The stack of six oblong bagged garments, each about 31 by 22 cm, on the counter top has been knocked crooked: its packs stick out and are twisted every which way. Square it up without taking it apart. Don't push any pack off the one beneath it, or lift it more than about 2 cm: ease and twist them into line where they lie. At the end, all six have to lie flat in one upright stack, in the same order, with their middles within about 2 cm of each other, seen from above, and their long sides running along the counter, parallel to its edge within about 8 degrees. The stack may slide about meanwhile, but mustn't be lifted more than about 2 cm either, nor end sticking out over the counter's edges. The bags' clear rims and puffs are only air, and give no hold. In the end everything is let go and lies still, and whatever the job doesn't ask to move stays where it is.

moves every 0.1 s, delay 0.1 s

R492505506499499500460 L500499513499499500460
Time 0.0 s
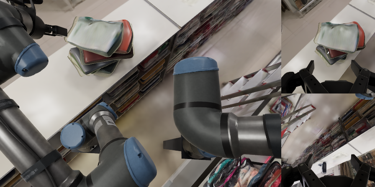C572 R640596315503587549400499508087 L415630355501586551600503492087

R484509512499499500460 L499499527497499500460
R471518521498498500460 L498499548495498500460
R464522524497497500460 L497500559494498500460
R454530527496496500460 L498502570493497499460
R450533527496496500460 L498504572492497499460
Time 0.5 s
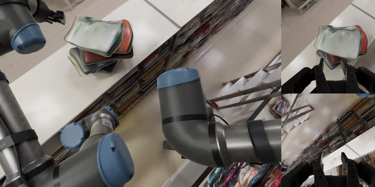C572 R630603322502588547400499505042 L415630372500589546600502495037

R444537525496495500464 L498508573492497499471
R442539523496495500480 L498510572492497500486
R441542519496495499492 L498514568492497500500
R441543517496495499500 L499517564491497499500
R441544513496494499500 L499521559491497499500
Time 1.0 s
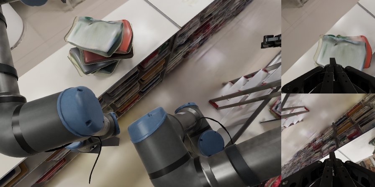C572 R605620334499591541400500498000 L415634404499594534600501499001

R441545510496494500500 L499522556492497499500
R441546507496494500500 L499525552492497500500
R441546506496494500500 L499528549492497499500
R441547504496494499500 L500531545492497499500
R441548502497494499500 L500533543493497499500
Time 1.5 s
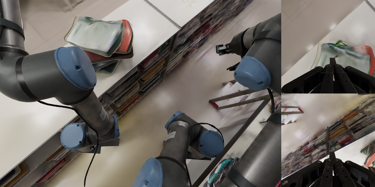C572 R578641339495594535401500488000 L416645428499598521600501504001

R442549500497494499500 L500535539493497499500
R443549499497494500500 L500536537493497499500
R443550498496494499500 L500539533493497499500
R444550498496494499500 L501540531493497499500
R443551497497494499500 L500543528493497499500
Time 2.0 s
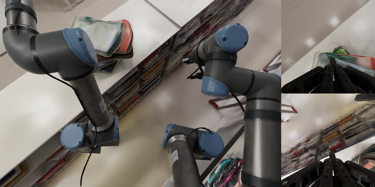C572 R552663340494595530402500479000 L416661445499599510600500508001

R444551496497494499500 L501544527493497499500
R444552495497494499500 L501547524493497499500
R445551495497494499500 L501548522493496499500
R445552495497495499500 L501550518493496499500
R445552495497495499500 L501551517494496499500
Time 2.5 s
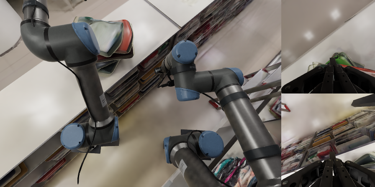C572 R527686339492597525405500469000 L417682456500600499599500514001

R445552496497494499500 L502553514494497499500
R445552496498494499500 L502554512494496499500
R445552497498494499500 L503556508494496499500
R445552498498495499500 L502557506494495499500
R445550503498495500500 L502557503495495499500
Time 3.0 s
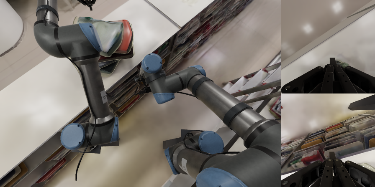C572 R501710339492598520408500461000 L418705462502599490598500520001

R445548505499495499500 L502557500495495498500
R450542508499496499500 L502550496496495498500
R455536510499496499500 L502545494496495499500
R462527514 L501535491497495500500
R465523515499498500500 L501530490498496500500
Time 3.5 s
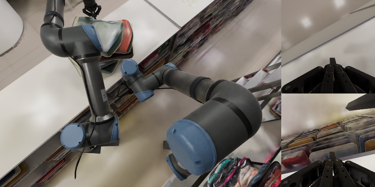C572 R479729343492598518411500455000 L419728461505598483596500527000

R471515516 L500521489499496499500
R475512516 L499512490500496499500
R485506510 L499504494
R494503504 L500501498
L500498501
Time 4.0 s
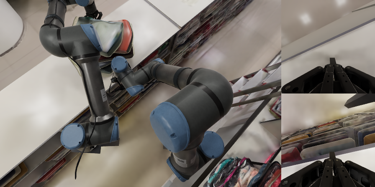C572 R468735349491598517411500454000 L419736456507598482595500532000

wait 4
R497500503 L501499492
R495500507 L502499484
R493500510 L502500477
R493501510 L501500477500499500500
R493501510 L500500476500497500500
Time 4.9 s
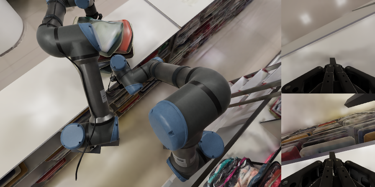C572 R467735351491598517411500454000 L419735452507598482595500533000

R494501510 L499500475500497500500
R495501510 L498500475500496500500
R496501510 L497501476500496500500
R496501510 L496501476500494500500
R497501511 L496501476500494500500
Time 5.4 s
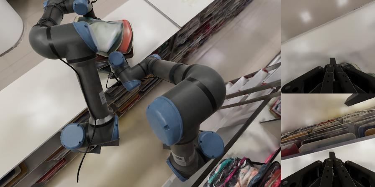C572 R464735356491598517411500454000 L418735440508598482592500538000

R498501511 L495500476500493500500
R500501512 L495500477500492500500
R502500512 L493500477500490500500
R503501513 L493501477500489500500
R505501515 L492501477500488500500
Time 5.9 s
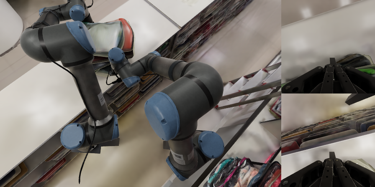C572 R465735361491598517411500454000 L416735430510598484587500550000

R506501516 L493501476499487500500
R509500518 L493500477499486500500
R510501519 L493500478500485500500
R511501521 L493501480500485500500
R511501521 L493501481500485500500
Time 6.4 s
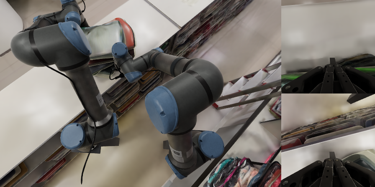C572 R468735369491598517411500454000 L412735420513598486574500567000

R510501522 L494501484499486500500
R510501522 L495501485500487500500
R509501522 L495501487500488500500
R509501522 L496501487500489500500
R507501522 L496501489500490500500
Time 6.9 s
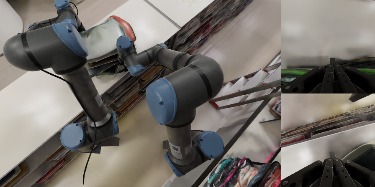C572 R473735378491598517411500454000 L409735413515598489558500581000

R506501522 L497501490500491500500
R503501513 L498501493500494500500
R501501506 L500501496
hold
hold
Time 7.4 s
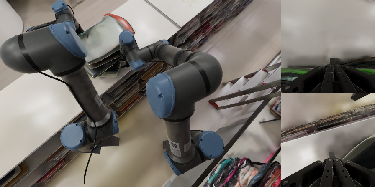C572 R476735385491598517411500454000 L408735410516598491550500587000

hold
R503500501 L501501512
R506500503 L500501524
R510500504 L502501539
R512499505 L504502543
R514499505 L512502544
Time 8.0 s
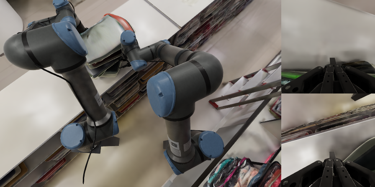C572 R478736385491598517411500454000 L408735420516598491550500587000

R515498506 L517503540
R513499506 L524503530
R511499506 L525503523
R508499505 L526502512
R507499504 L525502508
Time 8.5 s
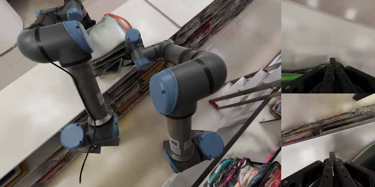C572 R483735388491598517411500454000 L418735434516598491550500587000

R506499504 L525502502
R505499504 L524503501
R504499503 L523503498
R503499503 L522502497
R502499503 L521501497
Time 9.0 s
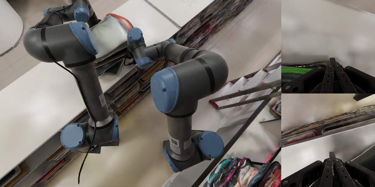C572 R486735389491598517411500454000 L428735435516598491550500587000

R501499503 L520501497
R501499503 L518501496
R501500503 L517501496
R500500503 L515501496
R500500502 L514501497
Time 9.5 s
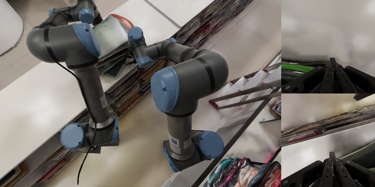C572 R486735391491598517411500454000 L435735434516598491550500587000

R500500502 L512501496
R500500502 L511501497
L507501497
L504501498
L501501499
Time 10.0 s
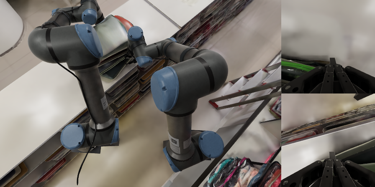C572 R486735391491598517411500454000 L439735433516598491550500587000

hold
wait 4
R501500491 L489501504
R502500482 L477501509
R494500464 L463502504
R484499455 L460503494499499500500
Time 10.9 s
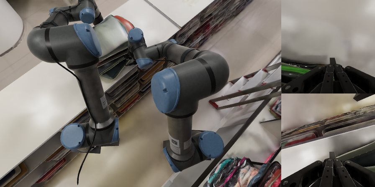C572 R486736387491598516411500454000 L435734435516598491550500587000

R470499441 L456503480
R464498436 L455500474500498500500
R460499437 L457500468
R461499444 L461500468500498500500
R461499464 L474500467
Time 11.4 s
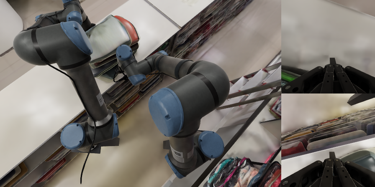C572 R471735362491598517411500454000 L415735426517598491548500588000

R460499479 L483500466
R465499499 L496500473
R469501505 L502500481
R478500512 L510500487
R481501512 L512500487
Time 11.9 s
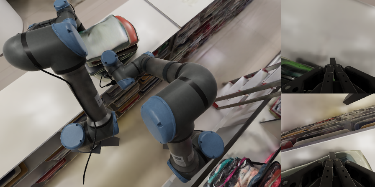C572 R455735357491598517411500454000 L410735414517598491547500588000

R488500511 L512501488
R489500509 L510501490
R492499507 L509501492
R492499507 L509500493
R495499504 L506500496
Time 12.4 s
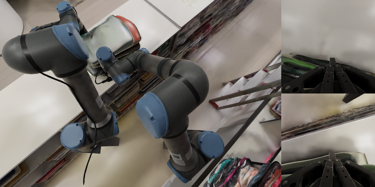C572 R450735362491598516411500454000 L414735409517598491547500588000

R497500502 L503501497
L502502498
L502502498
L502501498
R499498501 L502501498
L502501498
L502501498
R511499496 L497501510
R523498492 L492501522
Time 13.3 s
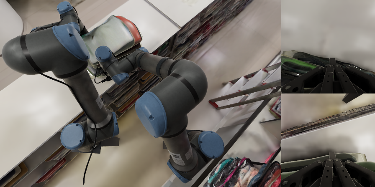C572 R450736363492598516411500454000 L415735409517598491547500588000

R539499500 L496502535
R544498512 L504503538
R552499531 L518503542500501500500
R555499541 L526502544
R555499548 L531502542500502500500
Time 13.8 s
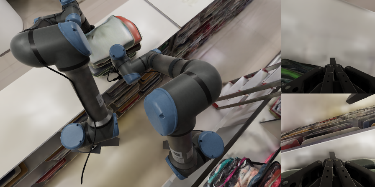C572 R468735367491598517411500454000 L417735425517598491548500588000

R552499545 L529502540
R541499539 L528503533499502500500
R531499535 L528503527
R517499529 L527503516
R510501526 L525503509
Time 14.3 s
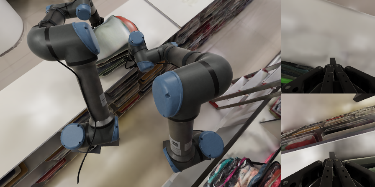C572 R488735386491598517411500454000 L431735440516598490550500587000

R499501519 L521503499
R493501516 L517502493
R490500511 L512502490
R490500508 L510500491
R492500506 L508500493
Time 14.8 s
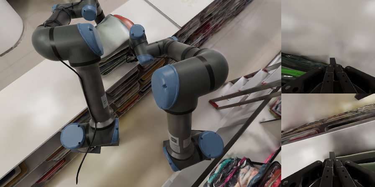C572 R488735394491598517411500454000 L439735439516598490550501587000

R492500506 L507500493
R495500503 L504500496
R497501500 L503501497
hold
hold
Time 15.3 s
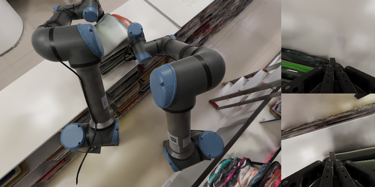C572 R486735396491598517411500454000 L441735437516598490550500587000

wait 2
R509500492500498500500 L490500505500501500500
R517500486500496500500 L480500510500502500500
R525499486500491500500 L461500501500505500500
R524498492501487500500 L451502485500508500500
R521498499501485501500 L443501464500508500500
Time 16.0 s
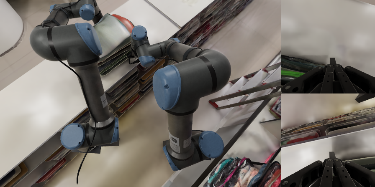C572 R491736392490598516415500448000 L433735438516598489553500585000

R516498503501485501500 L443497455501506500500
R513498507501486501500 L442497448500503501500
R512499507501486500500 L442497448500503501500
R512499507501485501500 L443497447
R512499507500485501500 L444497447
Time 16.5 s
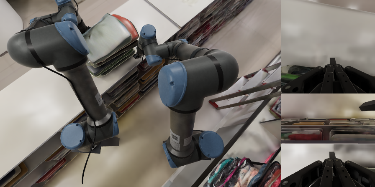C572 R498736393486598515429500429000 L407734418515598488560500580000

R515498515501478501500 L450496448501489500500
R517498522501471501500 L455495450501479501500
R518499531501463502500 L465493451501466501500
R517500534501461503500 L469493452500462501500
R510500537501459503500 L483493454500459501500
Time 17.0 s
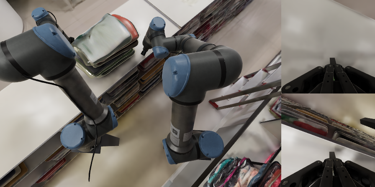C572 R505735401478597508465500406000 L386732395517598494535500594000

R503500538500459503500 L492492456500459501500
R496500539500459503500 L503492457500459501500
R495500539499459503500 L505492456500458501500
R485500540500460502500 L518494453500460501500
R477500542499461502500 L527495451500461501500
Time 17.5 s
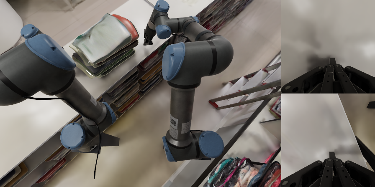C572 R506735419474596492529500404000 L384729375516599504471500596000

R465500539499465501500 L540496452500465501500
R461500536499469501500 L545497456500469501500
R455500521499478501500 L548498470500479501500
R453501510499485502500 L547499481499486501500
R457501495499493501500 L540500498499493500500
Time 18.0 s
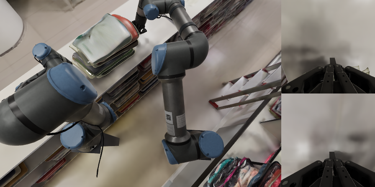C572 R490735434479595479570500429000 L402727355511599511430500572000

R464500490500497500500 L534500506499496500500
R474500486 L525501513
R478500488 L521500514
R483499488 L516500512
R484497489 L515500512
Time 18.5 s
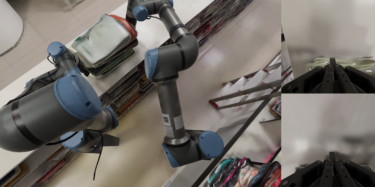C572 R475736430479595478573500432000 L416727358511599511427501568000

R487497491 L512500510
R489498493 L509500509
R491497494 L507500507
R491497493 L507500506
R492497494 L505500504
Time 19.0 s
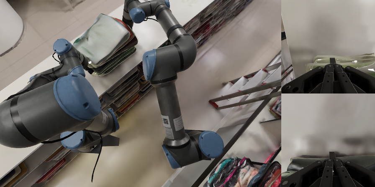C572 R471736428480595478573500431000 L421727361510599510427501568000

R494497496 L502500502
R497497498 L499501502
R498497498 L499500502
R498497499 L499500502
R498497499
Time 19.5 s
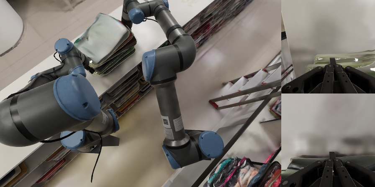C572 R470736427480595478573500432000 L422727361510599510427501568000

R498496499
R498497499
R498497499
R506497505500499501500 L498500501
R515496511500498500500 L496500500
R522489515504493497500 L494500501
R523485514507488494500 L493500502
R516480509510485493500 L494500504
R510478506510485494500 L494500505
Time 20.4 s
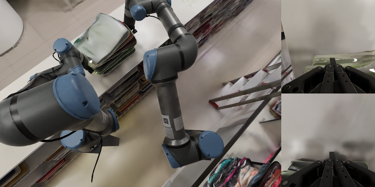C572 R477733431486597481579500439000 L421727362510599511427500568000

R499484498507490496500 L496500505
R492491493503495498500 L497501505
R486496490 L498501504
R488497492 L498501504
R489498492 L499500505
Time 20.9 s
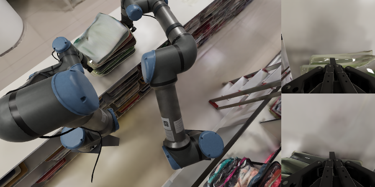C572 R475728430493599487586499448000 L420727364511599510427501568000

R490498493 L499500505
R494497495 L499500504
R497497497 L499500502
R499497499
R499498500
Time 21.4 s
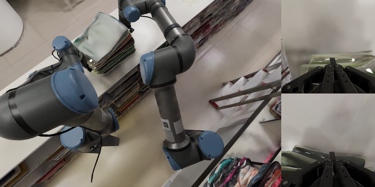C572 R472728428493599487586499448000 L419727365510599510427501568000

R499498500
R499498499
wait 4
R510500507500502500500 L489500495501501500500
R519500513500504500500 L478500488
R534501510500514500500 L459501494501508500500
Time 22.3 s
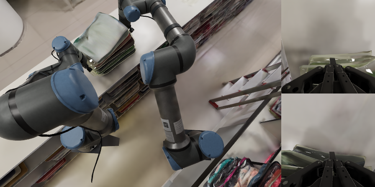C572 R473728428492599487585500448000 L418727364511599511427500568000

R540502502500522501500 L449501504500513500500
R545503484499533501500 L442503526500522500500
R545502474500537501500 L443504539500525499500
R540504465500541500500 L450505548501531499500
R534504466500541500500 L457506546500532499500
